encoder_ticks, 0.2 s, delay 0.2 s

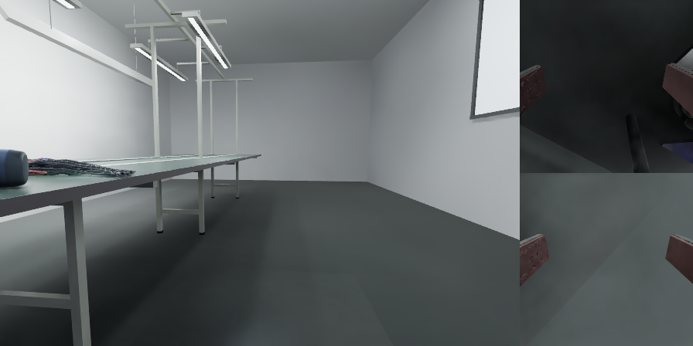R joints 156 -48 -104 -114 79 141 11, 370 -414 -428, 24 4 -97, 60 -79 11, 94. L joints -124 -102 148 -109 -32 139 -26, 375 186 -518, -2 10 -100, -80 -60 -4, 94. Torso joints 0. Base. Head 0 4. Camera 85 2 70, 100 1 -9, 1 -100 0
3825,1507,863,752,2952,3650,2168,94,634,889,3728,802,1682,3631,1753,94,0,0,0,2048,2048,2096

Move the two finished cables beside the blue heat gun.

3825,1507,863,752,2952,3650,2168,94,634,889,3728,802,1682,3631,1753,94,0,7,-18,2023,2048,2096
